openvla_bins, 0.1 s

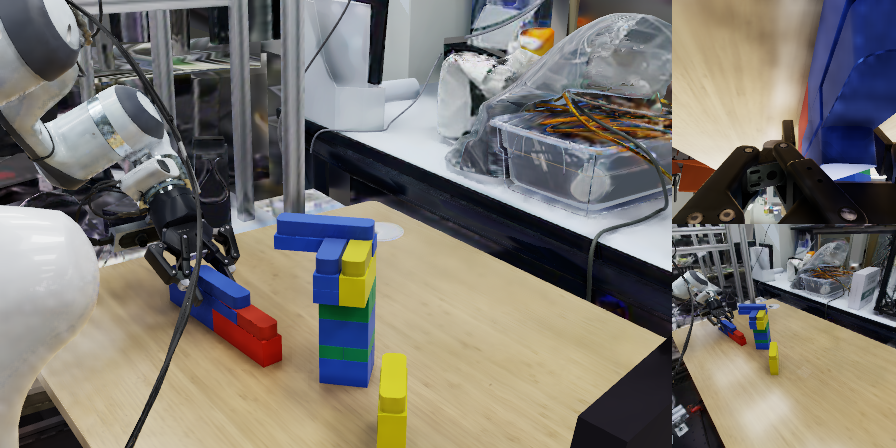R -175 98 1205, 47 82 -32, 78 -22 59, 54. Camera 597, 0 -93 -38

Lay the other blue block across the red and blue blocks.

125 116 128 128 128 128 158
